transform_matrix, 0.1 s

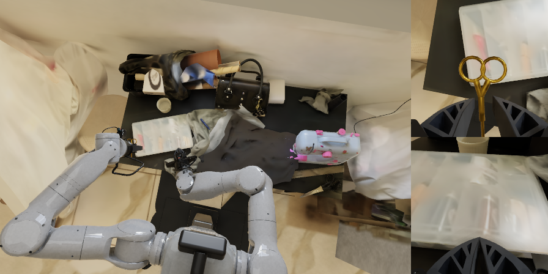R 377 197 41, 72 38 -57, 47 -88 0, 0. L 316 384 209, 17 5 -98, 24 -97 0, 29. Camera 191 17 1248, 23 5 -97, 20 -98 0
right matrix: 0.509 0.468 0.722 0.377 0.268 -0.884 0.384 0.197 0.818 -0.002 -0.575 0.041; gripper: 0.000
left matrix: 0.955 0.243 0.172 0.316 0.238 -0.970 0.046 0.384 0.178 -0.003 -0.984 0.209; gripper: 0.029

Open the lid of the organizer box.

right matrix: 0.505 0.467 0.726 0.386 0.266 -0.884 0.384 0.199 0.821 -0.001 -0.571 0.069
left matrix: 0.955 0.243 0.173 0.316 0.238 -0.970 0.046 0.384 0.179 -0.003 -0.984 0.209; gripper: 0.010
